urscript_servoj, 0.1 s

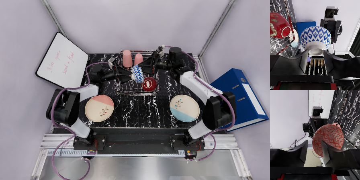R joints 20 93 71 5 -50 70, 351 -15 310, 33 93 -17, 8 -21 -97, 46. L joints -15 95 47 48 57 -90, 334 51 257, 32 -95 1, -1 0 100, 50. Camera -121 11 854, 51 1 -86, 0 -100 -1
servoj([0.3423, 1.6148, 1.2346, 0.0923, -0.8654, 1.2159]) # right
rq_move(122) # right
servoj([-0.2674, 1.6565, 0.8217, 0.8417, 0.9894, -1.5735]) # left
rq_move(109) # left

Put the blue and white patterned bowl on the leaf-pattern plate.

servoj([0.3732, 1.6240, 1.2438, 0.1082, -0.8133, 1.2304]) # right
rq_move(119) # right
rq_move(228) # left
